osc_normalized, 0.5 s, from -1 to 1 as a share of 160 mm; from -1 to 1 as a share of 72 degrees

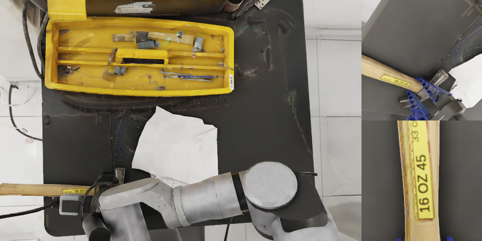R 164 125 19, 1 36 -93, 100 -3 0, 34. L 260 312 205, 5 -48 -88, 65 -65 39, 0. Camera 302 4 847, 6 -11 -99, 0 -99 11

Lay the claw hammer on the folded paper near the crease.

[0.028, -0.112, 0.344, 0.003, 0.002, -0.012, 1.00, 0.000, 0.000, 0.000, 0.000, 0.000, 0.000, 1.00]
